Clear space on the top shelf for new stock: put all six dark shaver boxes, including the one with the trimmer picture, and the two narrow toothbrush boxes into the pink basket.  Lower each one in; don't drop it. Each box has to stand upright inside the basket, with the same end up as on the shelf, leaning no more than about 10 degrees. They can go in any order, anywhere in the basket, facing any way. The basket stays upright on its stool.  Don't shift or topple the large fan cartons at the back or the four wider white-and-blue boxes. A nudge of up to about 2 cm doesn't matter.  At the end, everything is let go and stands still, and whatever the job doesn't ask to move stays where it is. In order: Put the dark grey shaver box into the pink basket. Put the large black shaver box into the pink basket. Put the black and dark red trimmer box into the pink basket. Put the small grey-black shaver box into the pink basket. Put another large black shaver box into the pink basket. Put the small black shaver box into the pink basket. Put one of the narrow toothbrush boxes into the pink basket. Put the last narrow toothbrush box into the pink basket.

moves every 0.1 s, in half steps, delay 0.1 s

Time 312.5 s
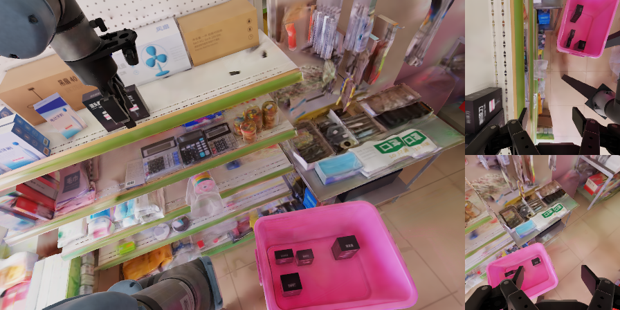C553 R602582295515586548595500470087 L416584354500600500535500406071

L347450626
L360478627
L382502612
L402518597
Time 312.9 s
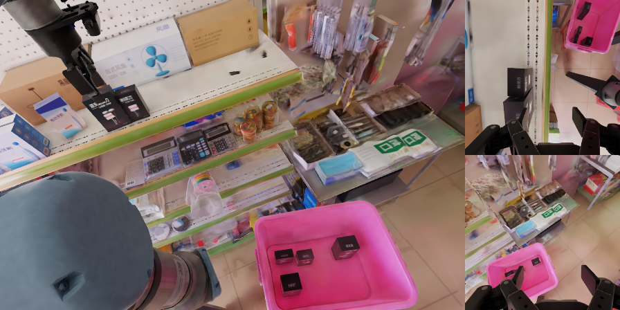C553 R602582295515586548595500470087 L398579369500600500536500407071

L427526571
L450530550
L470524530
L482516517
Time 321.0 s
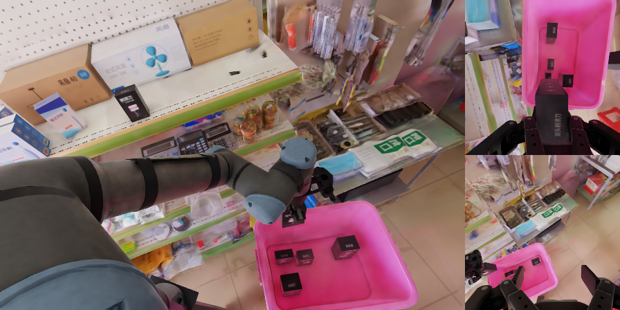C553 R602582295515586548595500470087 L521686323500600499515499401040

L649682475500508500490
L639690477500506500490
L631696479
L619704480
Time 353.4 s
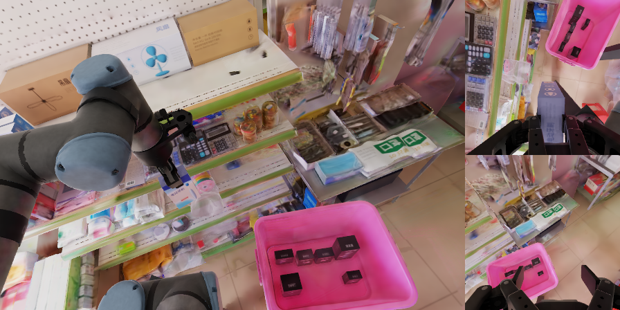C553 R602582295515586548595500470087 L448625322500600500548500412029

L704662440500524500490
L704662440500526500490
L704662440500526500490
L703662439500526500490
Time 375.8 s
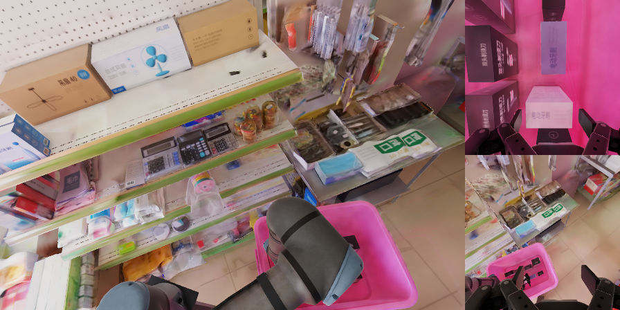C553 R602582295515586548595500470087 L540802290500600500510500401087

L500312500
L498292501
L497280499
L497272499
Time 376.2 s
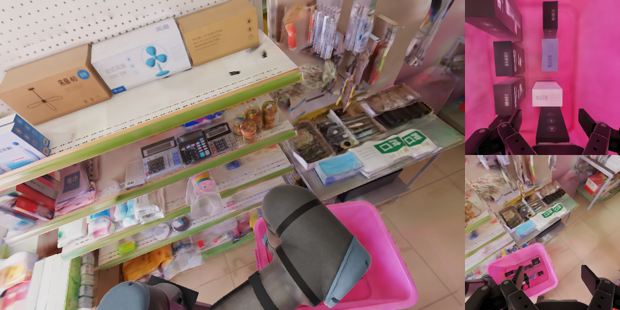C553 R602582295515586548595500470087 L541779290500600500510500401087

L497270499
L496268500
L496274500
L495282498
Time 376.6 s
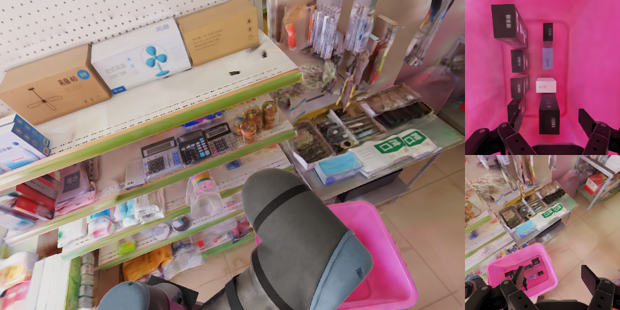C553 R602582295515586548595500470087 L541751290500600500510500401087

L495306498
L495330498
L497368499
L497400499
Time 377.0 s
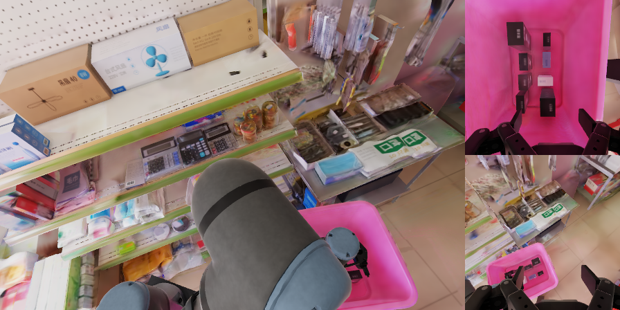C553 R602582295515586548595500470087 L541729290500600500510500401087

L497436499
L497462499
L498480501
L498490501
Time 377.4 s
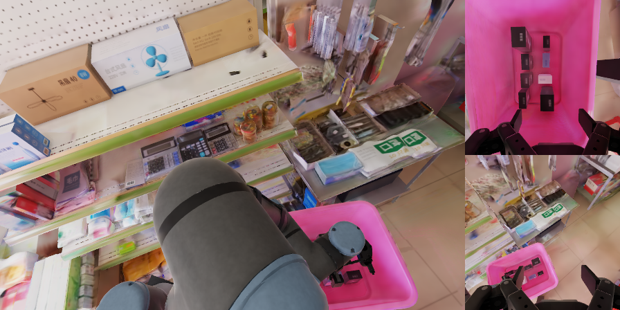C553 R602582295515586548595500470087 L541721290500600500510500401087

hold
hold
hold
L500504500
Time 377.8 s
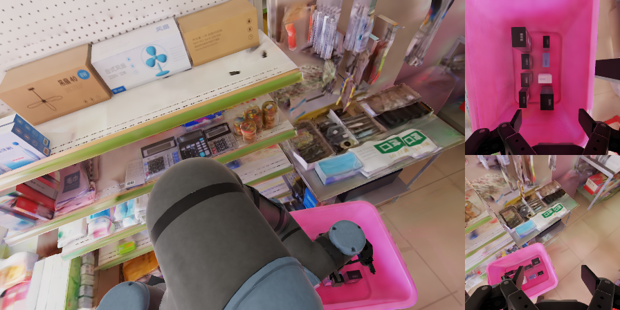C553 R602582295515586548595500470087 L540720290500600500510500401087

L500504500
L500504500
L500504500
hold
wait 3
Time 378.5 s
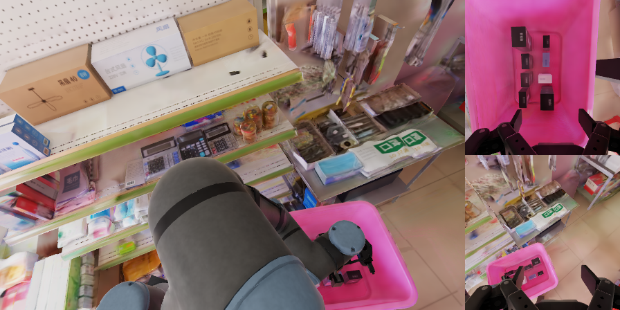C553 R602582295515586548595500470087 L540721290500600500510500401087

hold
hold
hold
hold
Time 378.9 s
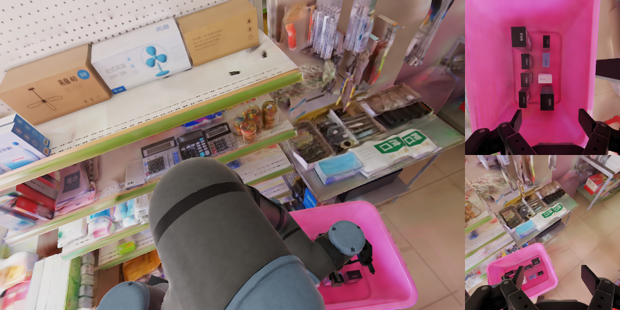C553 R602582295515586548595500470087 L540721290500600500510500401087

hold
hold
hold
hold
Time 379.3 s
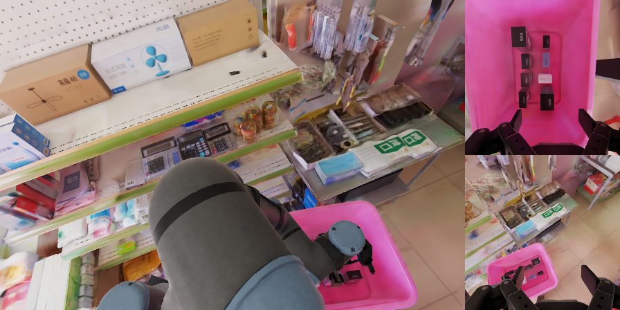C553 R602582295515586548595500470087 L540721290500600500510500401087

hold
hold
hold
hold
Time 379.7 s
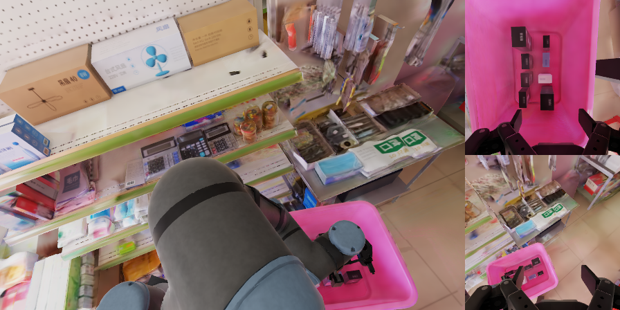C553 R602582295515586548595500470087 L540721290500600500510500401087

done
